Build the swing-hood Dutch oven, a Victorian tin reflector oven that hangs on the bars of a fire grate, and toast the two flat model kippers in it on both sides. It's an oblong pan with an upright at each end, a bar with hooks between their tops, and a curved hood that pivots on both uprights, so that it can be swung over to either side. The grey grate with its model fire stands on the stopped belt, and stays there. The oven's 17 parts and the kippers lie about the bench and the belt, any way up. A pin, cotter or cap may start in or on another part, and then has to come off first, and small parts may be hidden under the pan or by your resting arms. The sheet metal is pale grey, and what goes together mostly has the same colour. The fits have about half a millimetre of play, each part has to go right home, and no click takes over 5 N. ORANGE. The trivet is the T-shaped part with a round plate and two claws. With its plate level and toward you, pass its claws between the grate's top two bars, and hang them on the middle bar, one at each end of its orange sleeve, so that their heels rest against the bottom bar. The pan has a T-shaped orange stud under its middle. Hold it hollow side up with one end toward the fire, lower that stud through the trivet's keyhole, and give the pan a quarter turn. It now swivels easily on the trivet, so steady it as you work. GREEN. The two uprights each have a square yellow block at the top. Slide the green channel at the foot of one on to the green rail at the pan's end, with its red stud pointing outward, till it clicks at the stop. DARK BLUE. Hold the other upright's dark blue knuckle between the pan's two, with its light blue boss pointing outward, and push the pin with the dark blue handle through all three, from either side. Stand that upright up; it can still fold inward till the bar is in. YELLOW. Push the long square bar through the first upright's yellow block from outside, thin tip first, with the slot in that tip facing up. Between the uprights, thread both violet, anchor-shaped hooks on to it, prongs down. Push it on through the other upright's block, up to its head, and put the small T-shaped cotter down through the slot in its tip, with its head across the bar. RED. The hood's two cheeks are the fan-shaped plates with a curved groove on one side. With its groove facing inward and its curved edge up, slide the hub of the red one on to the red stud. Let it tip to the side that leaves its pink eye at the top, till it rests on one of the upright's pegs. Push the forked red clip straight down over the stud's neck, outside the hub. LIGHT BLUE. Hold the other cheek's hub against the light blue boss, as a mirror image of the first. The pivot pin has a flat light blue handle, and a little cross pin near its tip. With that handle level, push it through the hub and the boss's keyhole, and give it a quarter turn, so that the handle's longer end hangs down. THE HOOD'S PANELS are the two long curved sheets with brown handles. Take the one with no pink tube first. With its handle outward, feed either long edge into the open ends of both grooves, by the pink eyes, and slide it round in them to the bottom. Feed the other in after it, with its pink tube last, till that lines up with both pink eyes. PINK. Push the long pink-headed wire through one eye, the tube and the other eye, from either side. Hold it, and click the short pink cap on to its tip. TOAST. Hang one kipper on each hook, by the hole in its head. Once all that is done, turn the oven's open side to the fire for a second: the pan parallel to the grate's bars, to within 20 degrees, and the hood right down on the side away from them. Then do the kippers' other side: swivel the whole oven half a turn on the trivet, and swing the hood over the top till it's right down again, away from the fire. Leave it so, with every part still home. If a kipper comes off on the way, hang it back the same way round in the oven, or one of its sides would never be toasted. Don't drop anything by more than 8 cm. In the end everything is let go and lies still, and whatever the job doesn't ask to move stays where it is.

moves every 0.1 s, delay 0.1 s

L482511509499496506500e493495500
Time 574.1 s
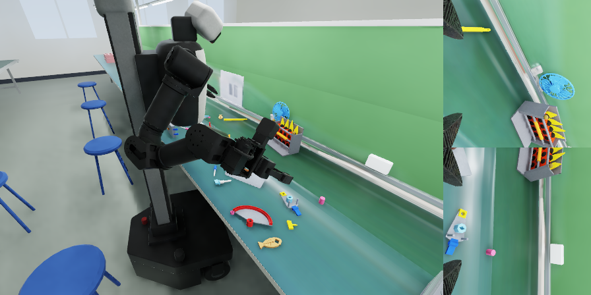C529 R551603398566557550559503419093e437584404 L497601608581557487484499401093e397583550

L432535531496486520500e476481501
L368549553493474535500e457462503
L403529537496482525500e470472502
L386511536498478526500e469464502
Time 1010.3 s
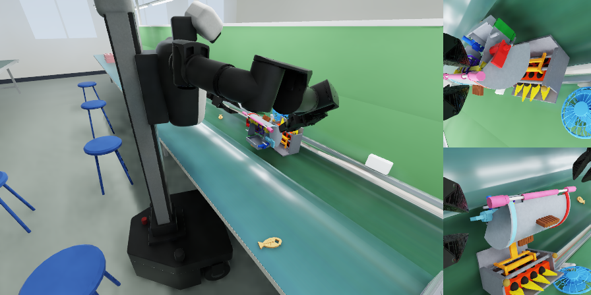C529 R576603469488573568599504512027e520526375 L528603544585535461544412518023e427523616

R542532407489541504500e472494478
R530537391486543506500e469496479
R510540381485543507500e467498479
R488542379484542509500e464501481
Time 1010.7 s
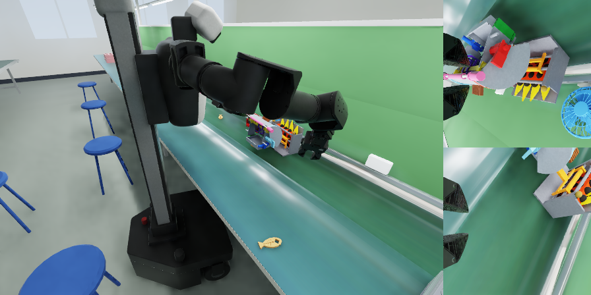C529 R591617429521584550587507452027e509524366 L528603544585535461544412518023e427523616

R464543383484539513500e464504483
R445541396485534515500e466506486
R431539410487530516500e466509488
R425534430489525516500e468512491
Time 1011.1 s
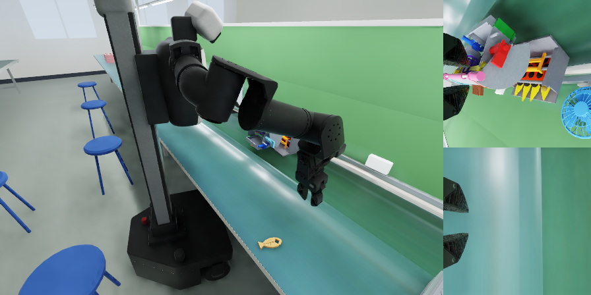C529 R574634383522596516548504413027e495526360 L528603544585535461544412518023e427523616

R429526451491519514500e472513494
R439519467494514512500e478511496
R452514480496510510500e485508498
R472508489498505506500e492505499
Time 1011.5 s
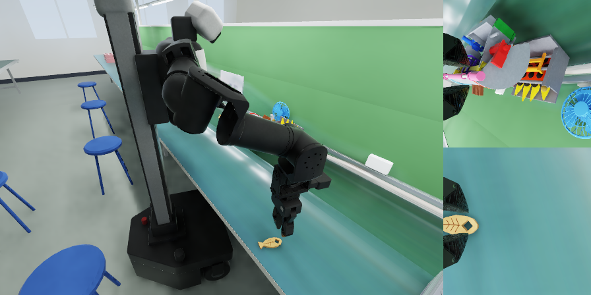C529 R546644364504600501524500403027e484530357 L528603544585535461544412518023e427523616

R490503496499502502500e497502500
R498501498
hold
hold
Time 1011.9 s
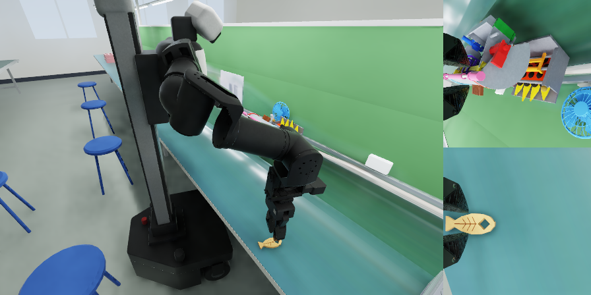C529 R541645362500600499521499402027e482531357 L528603544585535461544412518023e427523616

hold
hold
R500507498500500500521
R500512498500500500521
R498509499500500501516
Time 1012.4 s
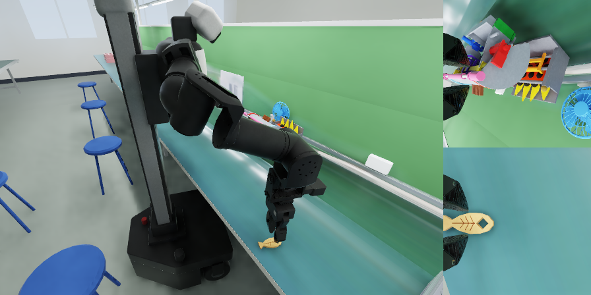C529 R542647362501600499520499402037e483531357 L528603544585535461544412518023e427523616

R497510499500500501506
R499513500
R496510499
R496509499
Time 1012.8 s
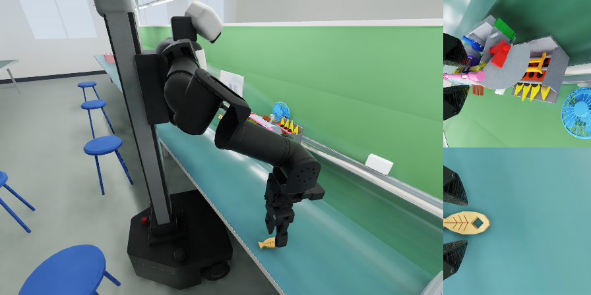C529 R542651362501600500520499402047e486531358 L528603544585535461544412518023e427523616

R499510499
R498509499
R497506499
R497503500500500501474
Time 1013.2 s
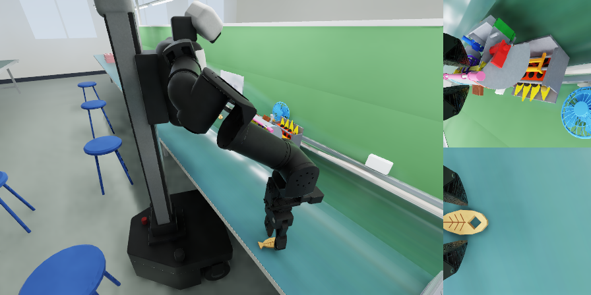C529 R542654362501600499520499402047e488530358 L528603544585535461544412518023e427523616

R498501500500500501474
R499501500500500500480
R499501498499500500489
R499501498499500500489
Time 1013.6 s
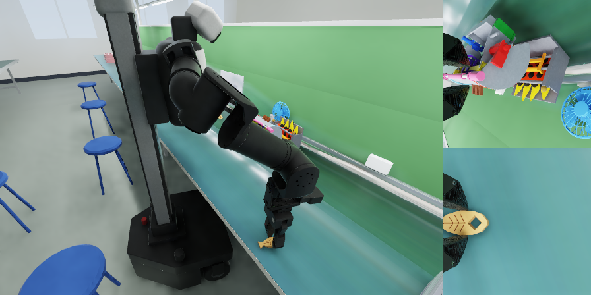C529 R542655362500600500520500402033e488530358 L528603544585535461544412518023e427523616

R499501498499500500489
R499495498
R499489498
R502485502
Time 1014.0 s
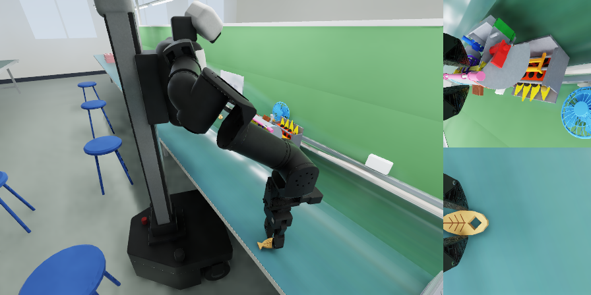C529 R540654361500600499520499402033e487530358 L528603544585535461544412518023e427523616

R505488503
R504488502
R502486501
R503484502
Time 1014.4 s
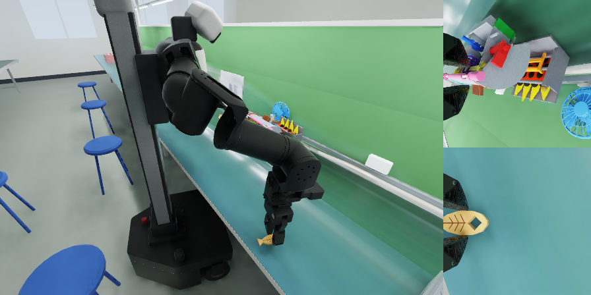C529 R540649361499600499520499402033e484531357 L528603544585535461544412518023e427523616

R504488502
R503494502
R502498501
hold
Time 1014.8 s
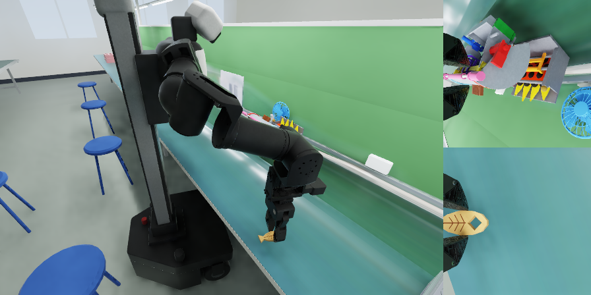C529 R541645361500600499520499402033e482531357 L528603544585535461544412518023e427523616

hold
R501499501
R501499501
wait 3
R502500498499499500490e501499500
R506501491495496498490e503497500
R512502482489492496490e506495500
R517502475484488495490e510493501
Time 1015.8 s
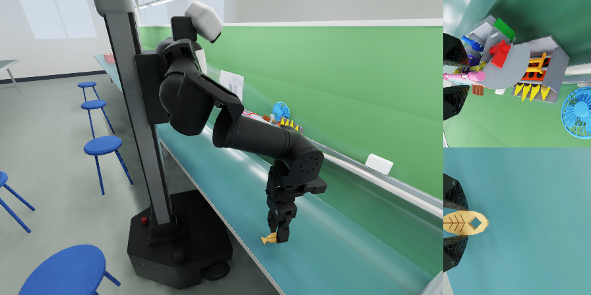C529 R544645359503600493524493403033e483530357 L528603544585535461544412518023e427523616

R526500476481485494490e514493502
R535498481479481491490e518493503
R543498494479477488490e520494504
R546499512480473487490e522497506
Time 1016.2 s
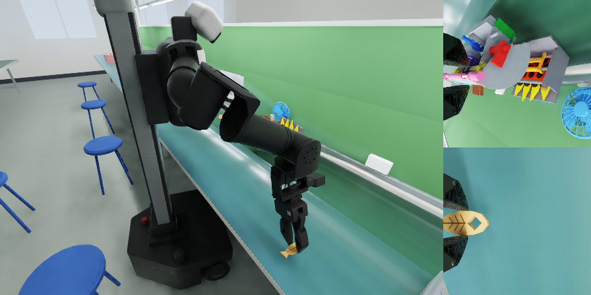C529 R558644349521592468542462418033e489528358 L528603544585535461544412518023e427523616

R549501535483471485490e524502508
R546503561488469483490e524507509
R536505586494468482490e523512510
R520506607501469481490e521518511
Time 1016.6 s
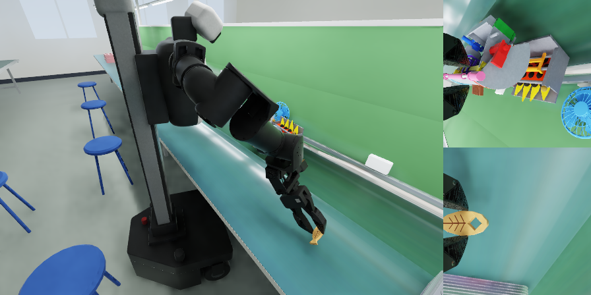C529 R581641366559573465556432452033e499529361 L528603544585535461544412518023e427523616

R501505622508471481490e517523512
R481501629514475483490e514528512
R463493628520479484490e509532513
R451483621524483486490e504533512
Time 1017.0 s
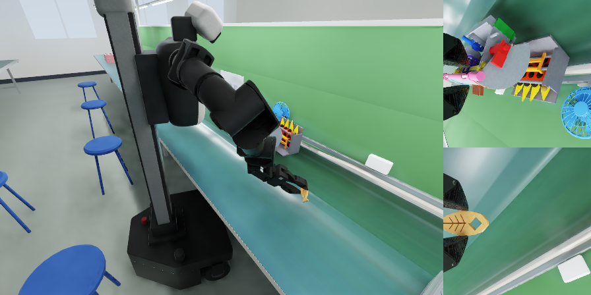C529 R583639417586551503548421463033e505538366 L528603544585535461544412518023e427523616

R443475604526488489490e499533512
R442465587528492491490e495532511
R444462567527496494490e491530509
R450462549525500496490e489528508
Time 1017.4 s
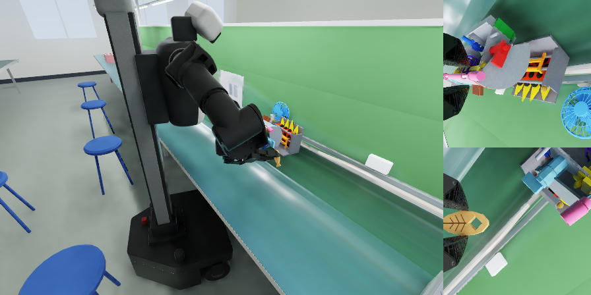C529 R563624458591526532541430441033e505551371 L528603544585535461544412518023e427523616

R458464535523502498490e488524507
R468471523519503499490e489519506
R477479513514503500490e491514504
R486489506508502501490e494508502
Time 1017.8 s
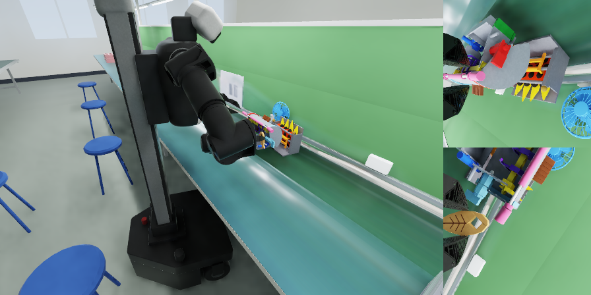C529 R549610472593511536536449422033e502560374 L528603544585535461544412518023e427523616

R494497502503501501490e497503500
hold
hold
hold
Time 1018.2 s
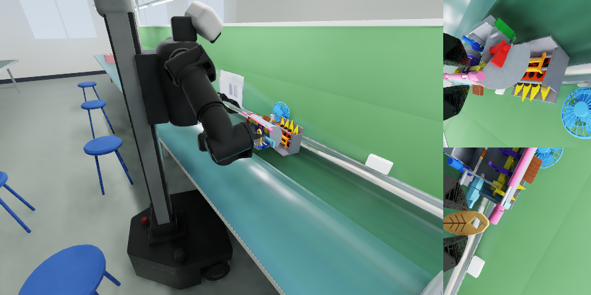C529 R546608473593510535535453419033e500562375 L528603544585535461544412518023e427523616

hold
R499501503501500500490e499504502
R500504514505500499490e497514509
R501508527510500499490e493528519
R501512537514501500490e487539528
R501515540517503500490e478545536
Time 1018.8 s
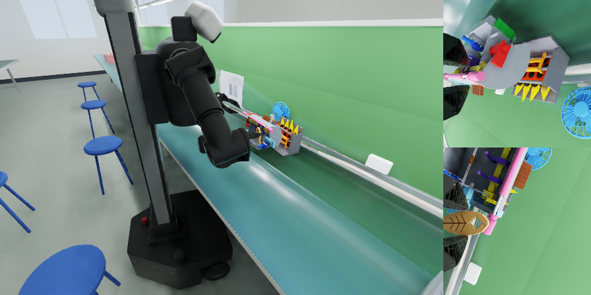C529 R546609481593505536535462414033e498570380 L528603544585535461544412518023e427523616

R500517540518505501490e469547542
R499520534516508502490e461543545
R499522526515510503490e455537546
R497525518513511505490e454528544
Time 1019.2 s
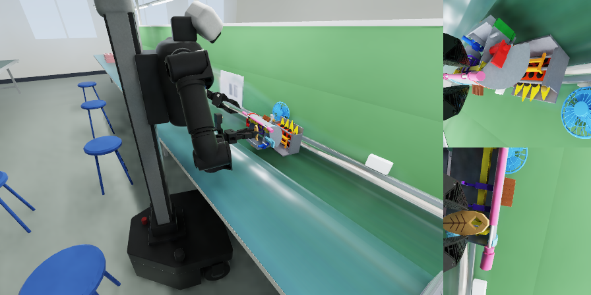C529 R547614497596497529528486405033e486587397 L528603544585535461544412518023e427523616

R495526510509511506490e458519539
R494523506506509505490e466512530
R496516502503505503490e479506518
R498509500e491502506
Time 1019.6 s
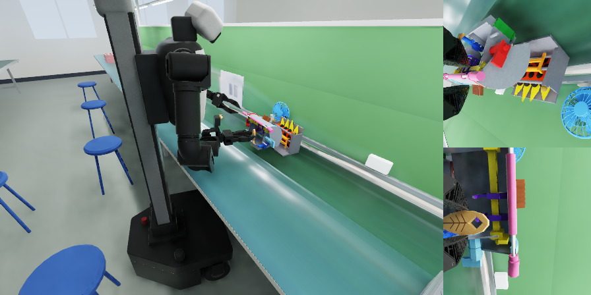C529 R545622502599499516516501401033e471595411 L528603544585535461544412518023e427523616

R500504499
hold
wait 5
R506501501e502500501
R516502503500500502490e507501503
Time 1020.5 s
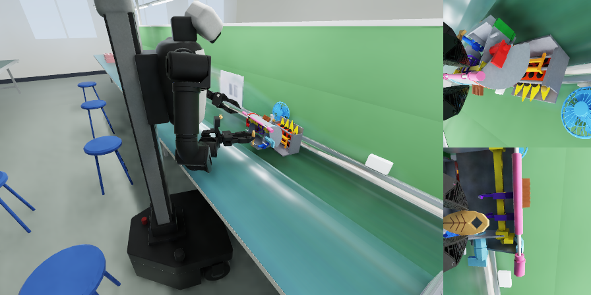C529 R545624502599500515515501401033e470595413 L528603544585535461544412518023e427523616

R520502503e509501504
R513497502e506501503
R504499501
hold
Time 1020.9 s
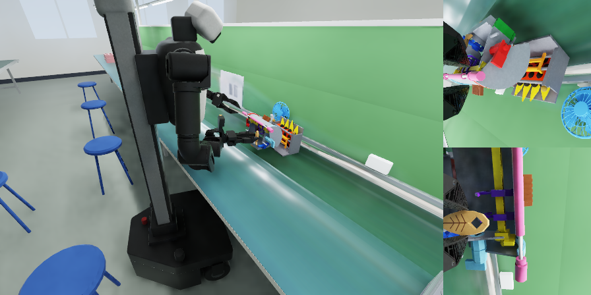C529 R550624502599502515515501401033e471595414 L528603544585535461544412518023e427523616

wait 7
R500499500
R501499500499500501490
R503500501
R505499502
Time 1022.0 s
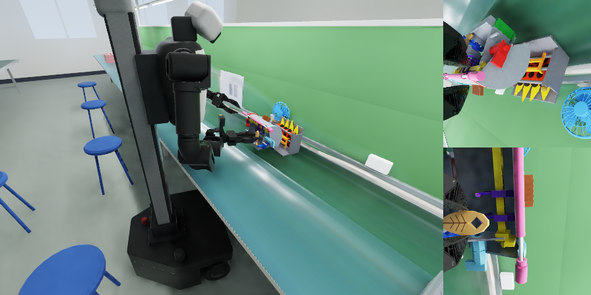C529 R550624503599503515515501401033e472596414 L528603544585535461544412518023e427523616

R507500502
R506501502
R506501501e497501505
R505501501e497501504
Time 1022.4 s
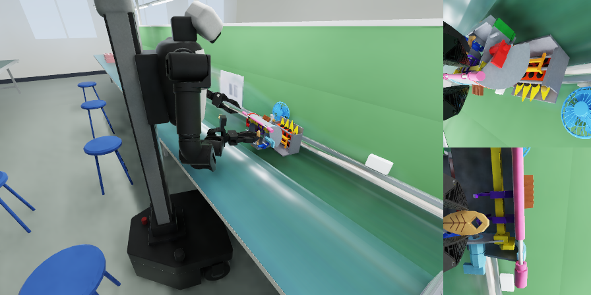C529 R552624504599503515515501401033e472596415 L528603544585535461544412518023e427523616

R504502499
R502502499
R502501500
R503501501
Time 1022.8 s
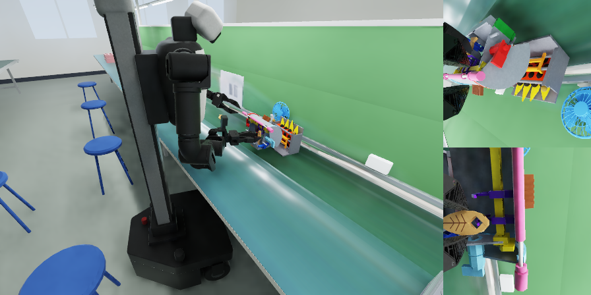C529 R553625504599503515515500401033e472596416 L528603544585535461544412518023e427523616

R504501501
R505501501
R505501501
R504502500
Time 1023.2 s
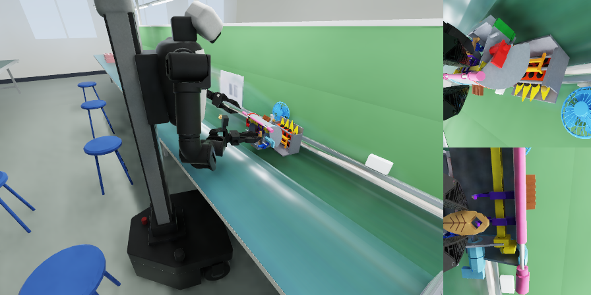C529 R555625505599503515515500401033e473596417 L528603544585535461544412518023e427523616

R503503500
R503503500
R504503500
R503502500
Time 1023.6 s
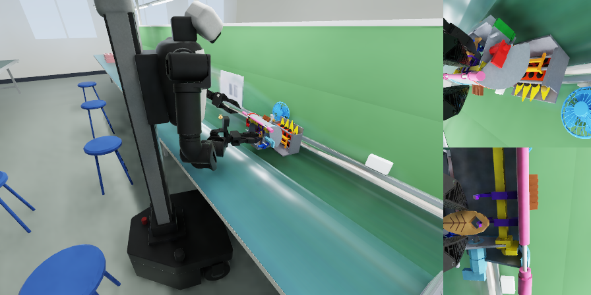C529 R556626505599503515515500401033e473596417 L528603544585535461544412518023e427523616

hold
hold
hold
hold
R500499499500501500514
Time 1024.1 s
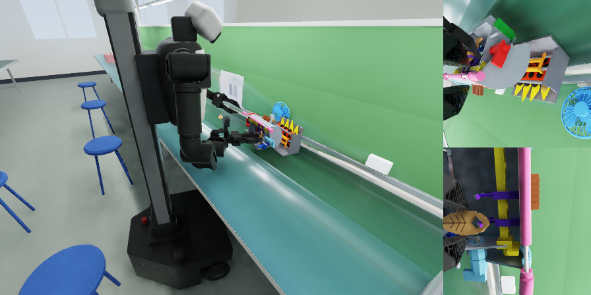C529 R556627506599503515515500401033e473596418 L528603544585535461544412518023e427523616

R500499499500501500508
R500500500500500500505
hold
hold
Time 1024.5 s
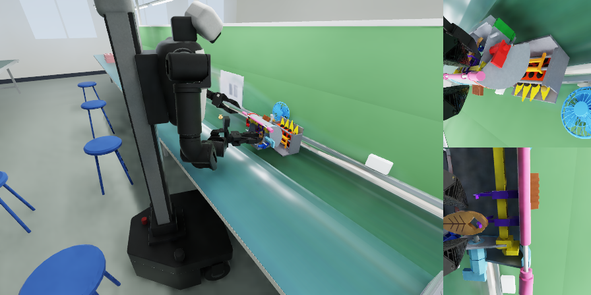C529 R556627505599503514514501401041e473596418 L528603544585535461544412518023e427523616

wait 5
R491500498e496500498
R474500496e488499494
R468500496e485499493
R480502499e491499497
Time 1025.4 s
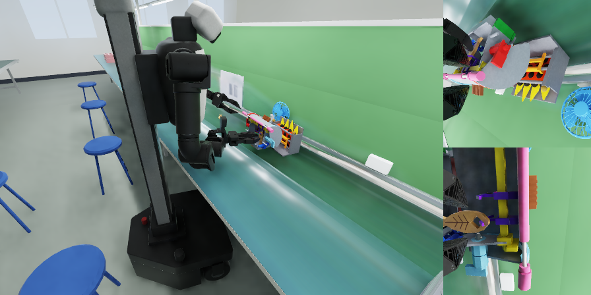C529 R551626504599502514514500401041e471596417 L528603544585535461544412518023e427523616

R495501499
hold
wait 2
L499502501e500500500
L496506507503501500500e499497500
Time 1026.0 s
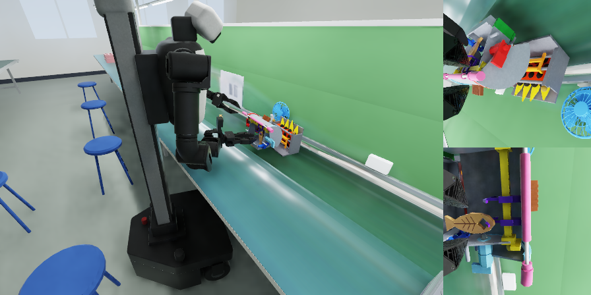C529 R548626504599503515515500401041e469596416 L528603544585535461544412518023e427522616

L492514515508502501500e499492500
L487522524512503503500e499488500
L483527531516505504500e500484499
L478531538519506504500e501481499
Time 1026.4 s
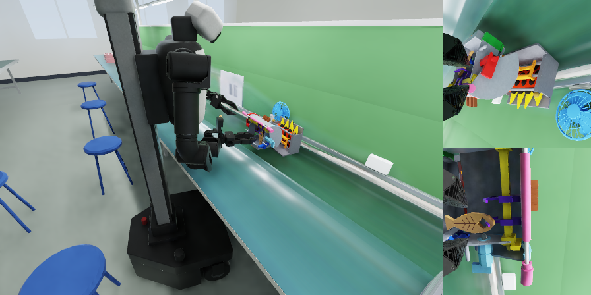C529 R548626504599503514514500401041e469596416 L524609551583541462546411505023e427519616

L472535544522508505500e504478499
L466538551525511507500e507475498
L461537557527514509500e511472497
L456535561529517510500e515471497
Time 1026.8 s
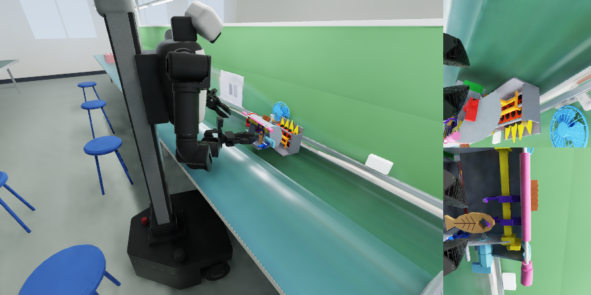C529 R548626504599503514514500401041e469596416 L513623569574559467550419469023e429510615

L453532565530520512500e520471496
L451528569531523513500e526472495
L451521572531526514500e531474494
L453515573530529515500e536477493
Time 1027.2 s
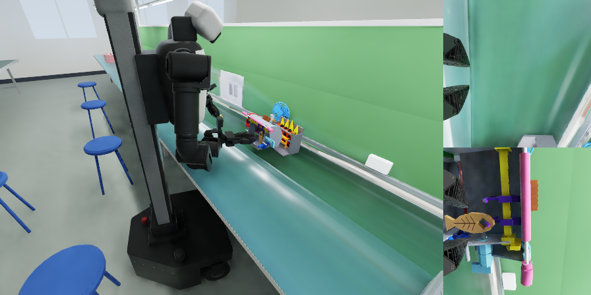C529 R548626504599503514514500401041e469596416 L494635596554581478543451424023e437499613

L459508573529532516500e541481492
L466503571527534517500e545486491
L476499568525536516500e548492489
L486497563523539516500e550498488
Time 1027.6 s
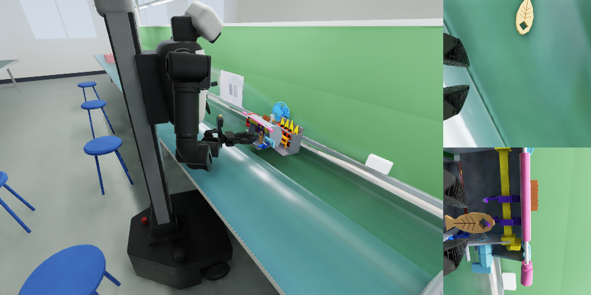C529 R548626504599503514514500401041e469596416 L478638625527596496505494400023e454492609

L496496556521540516500e550504486
L507497548518540516500e550509485
L515500538515539515500e548514484
L523504529512539514500e545519483
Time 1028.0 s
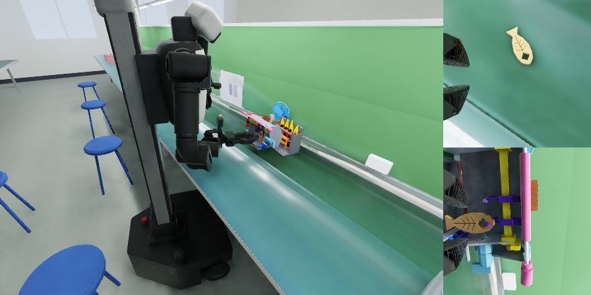C529 R548626504599503514514500401041e469596416 L477636647508599514448516416023e473493604

L527509519509538513500e541522483
L530514510507535511500e537524483
L530517502504532510500e533525483
L528520495502530510500e528525483
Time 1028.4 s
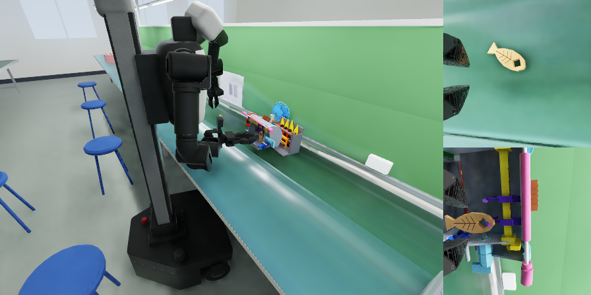C529 R548626504599503514514500401041e469596416 L488640654501597525411512457023e489501597

L525520491501527508500e523523484
L521520489501522506500e519521486
L516517489500517505500e514517489
L512514490499512504500e510513492
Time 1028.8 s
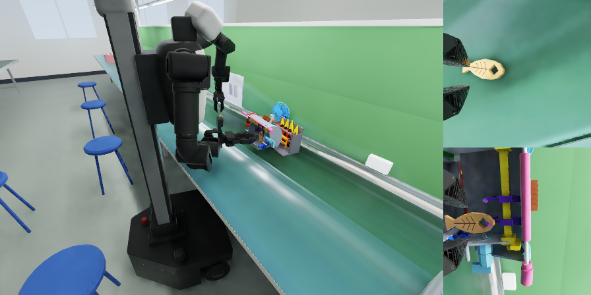C529 R548626504599503514514500401041e469596416 L498647651500596527400502492023e498510591

L508508494499507502500e506508495
L503504497500503501500e502503498
L500502499
L499501498
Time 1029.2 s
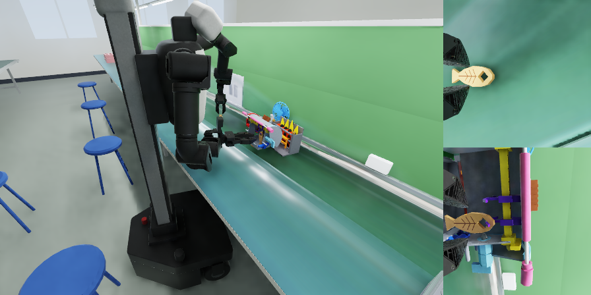C529 R548626504599503514514500401041e469596416 L500650650500596526400500501023e500513589

L499501498
hold
hold
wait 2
L500506501500500500526
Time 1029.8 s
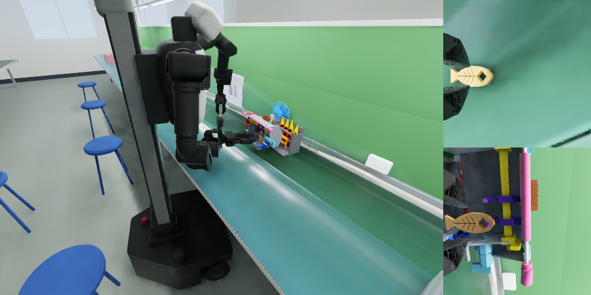C529 R548626504599503514514500401041e469596416 L500650649500597526400500501023e500513589

L500512503500500500526
L499509502500500500520
L499509502500500500508
L501512504
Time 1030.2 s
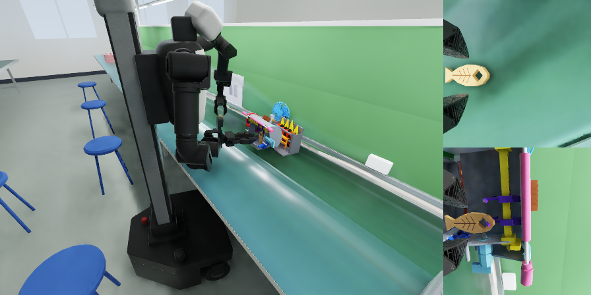C529 R548626504599503514514500401041e469596416 L500653650500597526400499501047e500516590

L500509503
L500508502
L500509503
L499509502
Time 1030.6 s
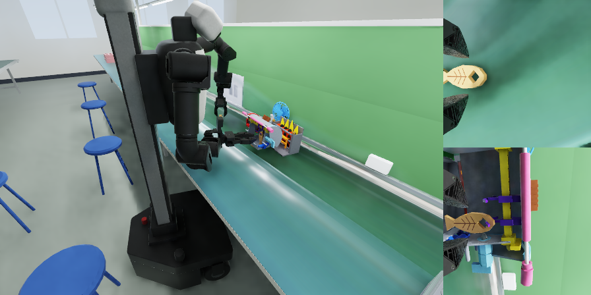C529 R548626504599503514514500401041e469596416 L500657651500597526400499501048e499520591

L499506502
L501502501500500500474
L500500501500500500474
L501500501500500499480
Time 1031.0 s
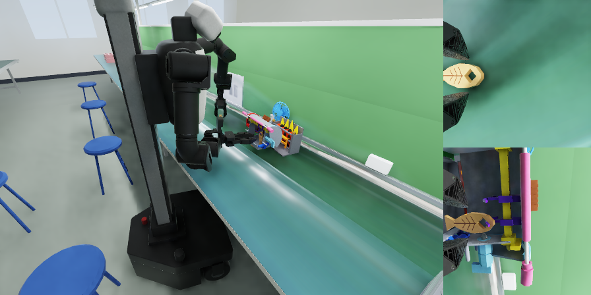C529 R548626504599503514514500401041e469596416 L500659651500597526400499501038e499522592

L500500500500500500490
L499500500500499500490
L500500500500500500490
L500494500
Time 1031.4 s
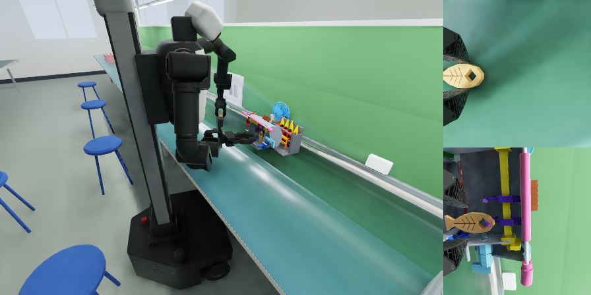C529 R548626504599503514514500401041e469596416 L500659651500597526400499501033e499521592

L500488500
L501484501
L502488501
L501488501
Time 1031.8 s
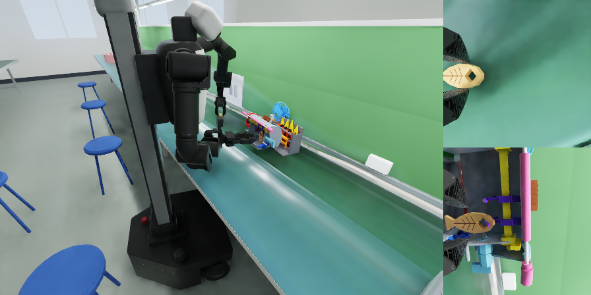C529 R548626504599503514514500401041e469596416 L500655651500597526400499501033e499518591

L500486501
L501484501
L501488501
L501494501
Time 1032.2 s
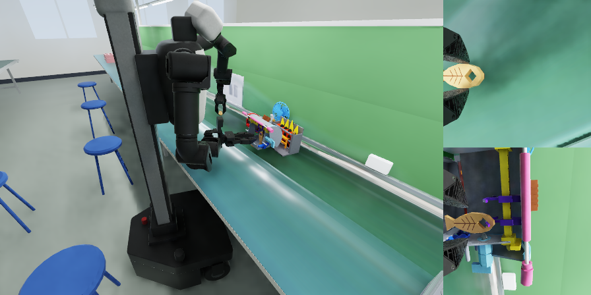C529 R548626504599503514514500401041e469596416 L500650651500597526400499501033e499514590

L500498501
hold
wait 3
R497503495e497499496
R490511482498497502500e491495481
